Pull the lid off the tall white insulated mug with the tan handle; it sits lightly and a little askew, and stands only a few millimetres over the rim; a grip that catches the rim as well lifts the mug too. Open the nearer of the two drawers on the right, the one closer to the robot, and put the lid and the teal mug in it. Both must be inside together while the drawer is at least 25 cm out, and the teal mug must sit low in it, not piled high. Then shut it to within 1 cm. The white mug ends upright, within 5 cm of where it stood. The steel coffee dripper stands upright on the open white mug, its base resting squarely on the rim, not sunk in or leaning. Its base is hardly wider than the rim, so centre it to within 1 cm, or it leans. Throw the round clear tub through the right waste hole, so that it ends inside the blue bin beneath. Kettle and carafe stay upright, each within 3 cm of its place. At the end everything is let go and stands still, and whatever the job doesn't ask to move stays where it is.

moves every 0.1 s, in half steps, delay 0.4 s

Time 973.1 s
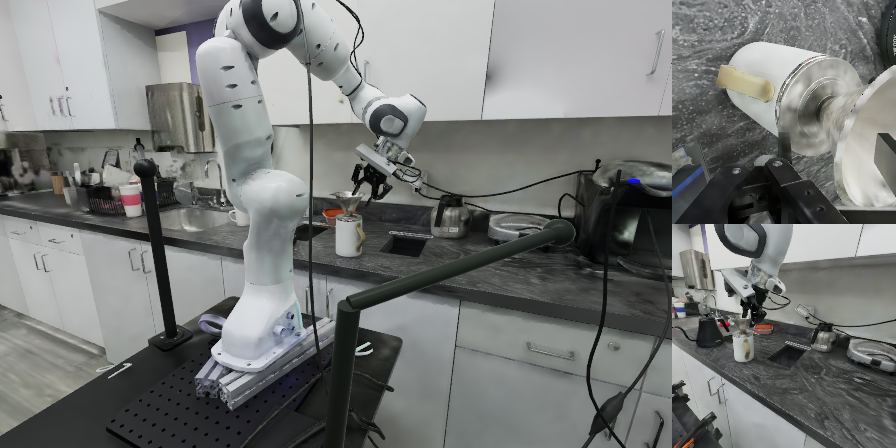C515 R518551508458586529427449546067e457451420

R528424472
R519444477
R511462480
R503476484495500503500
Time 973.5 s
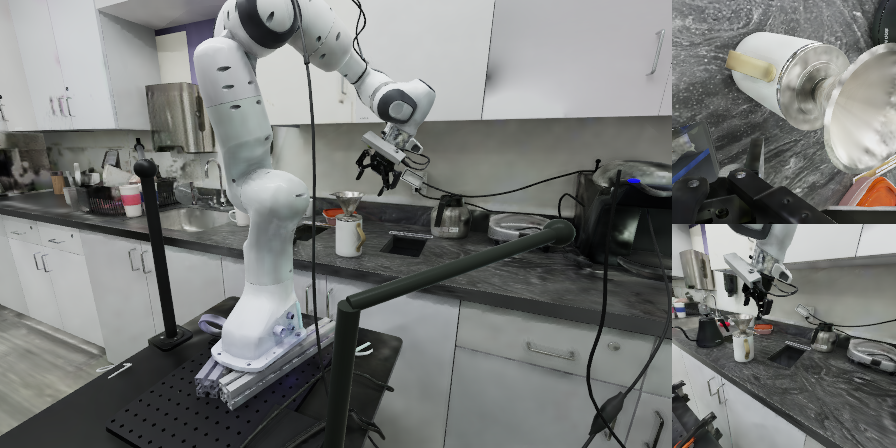C515 R523541506459586530426449545089e457451419

R501482486495500503500
R500484487495500503500
R503484490
R502490494
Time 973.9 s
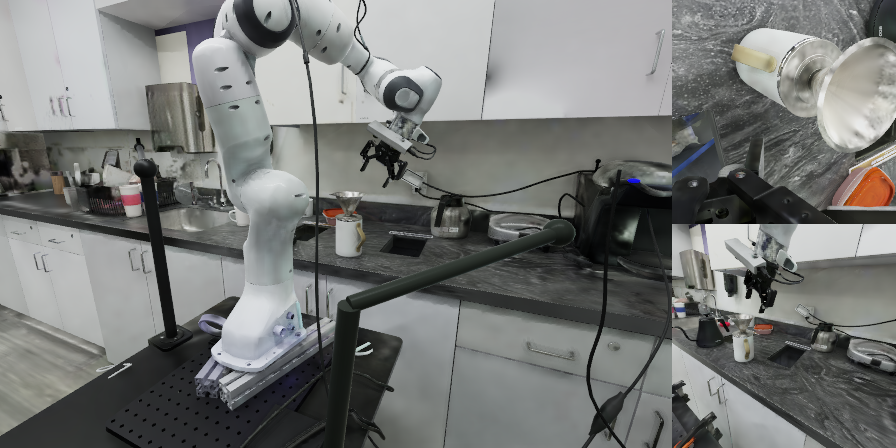C515 R525536504459586530426449544089e456451418

R501496498
hold
R497502503
R497502503
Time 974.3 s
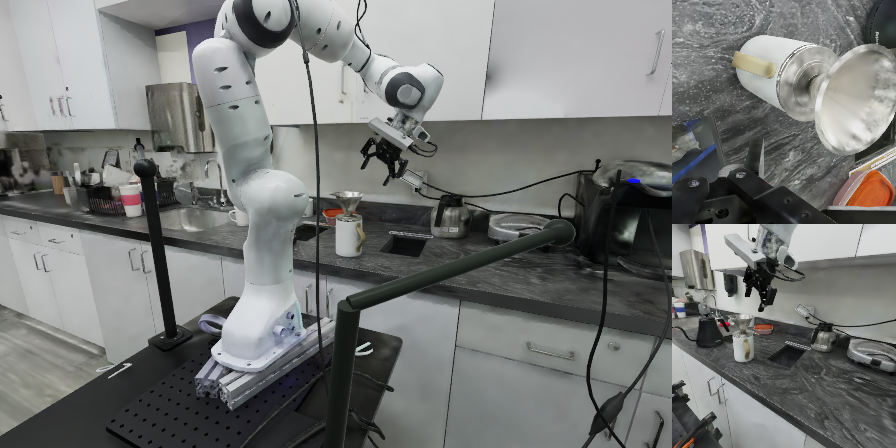C515 R525534503458586529427449545089e456451418

hold
hold
hold
hold
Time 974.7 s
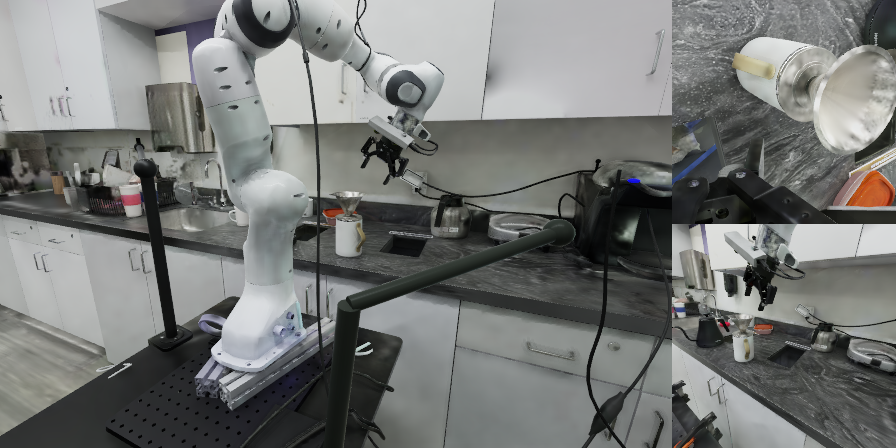C515 R525534503458586528427449545089e456451418

hold
hold
hold
hold
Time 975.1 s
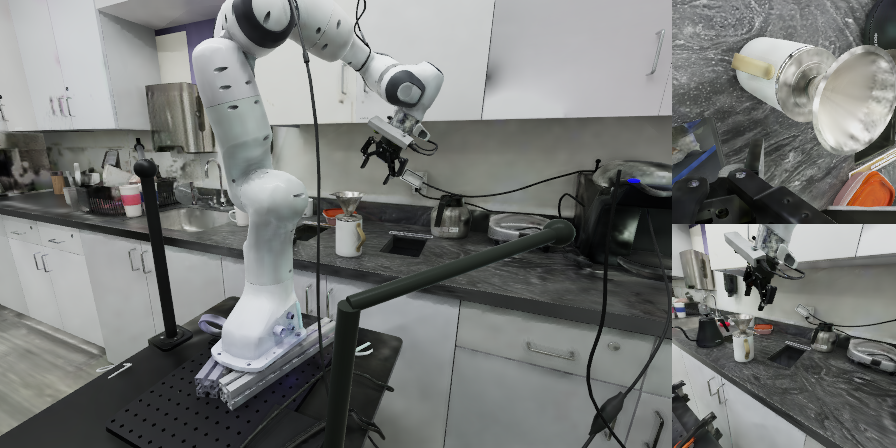C515 R525534503458586528427449546089e456451418

hold
hold
hold
hold
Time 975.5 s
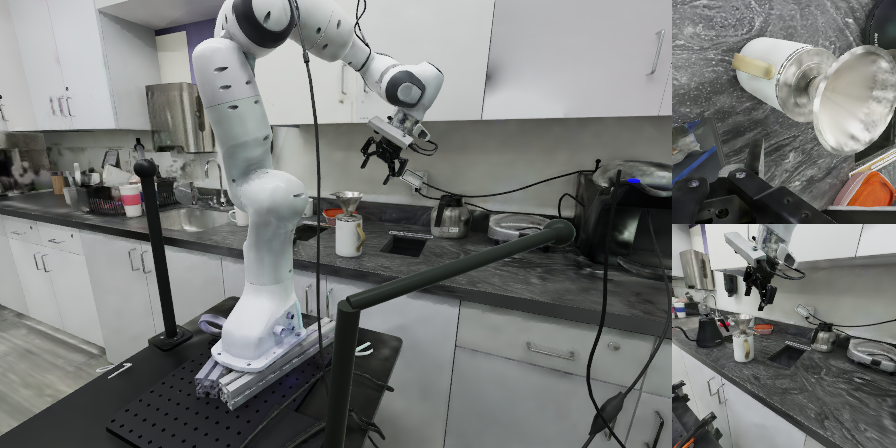C515 R525534503458586528427449546089e456451418

hold
hold
hold
hold
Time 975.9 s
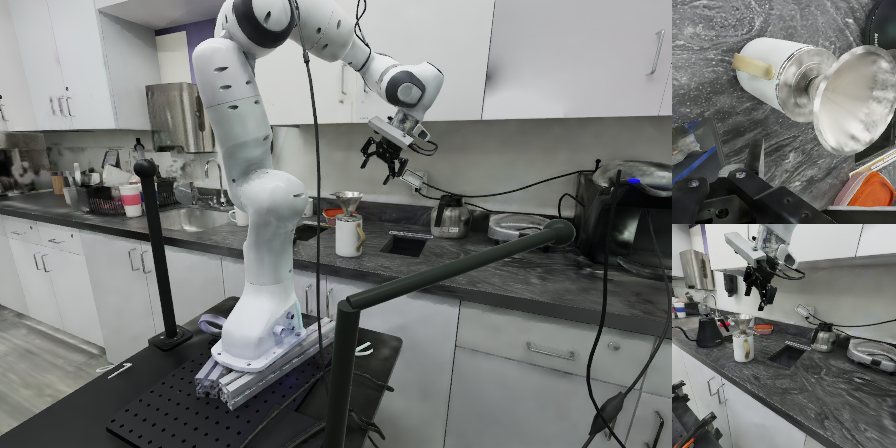C515 R525534503458586528427449546089e456451418

done
